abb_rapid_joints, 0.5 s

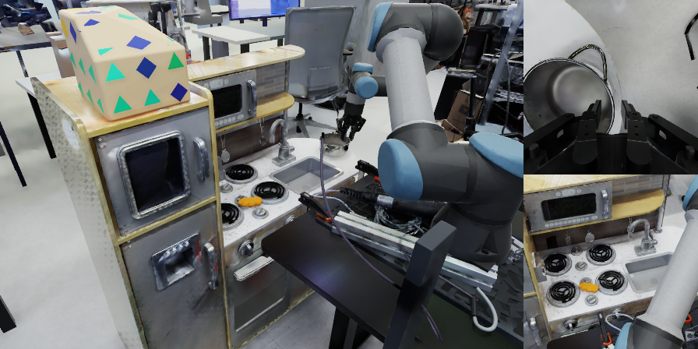R joints -225 -28 67 -126 -86 -24, 651 -440 64, 3 9 -100, -36 -93 -9, 28. Camera -151 709 703, 65 -55 -52, -64 -77 0
MoveAbsJ [-225.4,-28.4,66.9,-126.1,-85.5,-24.5], vmax, fine, tool0;
g_MoveTo 27.7;

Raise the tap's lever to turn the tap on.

MoveAbsJ [-224.9,-32.1,65.2,-116.7,-71.6,-33.3], vmax, fine, tool0;
g_MoveTo 28.6;
